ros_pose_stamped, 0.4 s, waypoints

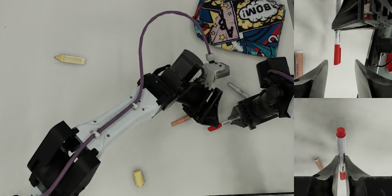R 264 -263 45, 1 3 -100, -95 -32 -2, 9. L 266 -184 80, -22 -82 -53, -65 -28 71, 42. Camera 143 0 758, 27 -1 -96, -4 -100 -1
right_pose: {position: {x: 0.2638, y: -0.2632, z: 0.0450}, orientation: {x: -0.812, y: 0.584, z: 0.005, w: 0.015}}
right_gripper: {position: 0.0090}
left_pose: {position: {x: 0.2658, y: -0.1841, z: 0.0804}, orientation: {x: 0.796, y: -0.359, z: 0.079, w: 0.481}}
left_gripper: {position: 0.0423}

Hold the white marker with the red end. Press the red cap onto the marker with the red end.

right_pose: {position: {x: 0.2579, y: -0.2621, z: 0.0107}, orientation: {x: -0.811, y: 0.584, z: 0.017, w: 0.005}}
right_gripper: {position: 0.0000}
left_pose: {position: {x: 0.3082, y: -0.1176, z: 0.0991}, orientation: {x: 0.912, y: -0.176, z: 0.059, w: 0.366}}
left_gripper: {position: 0.0438}
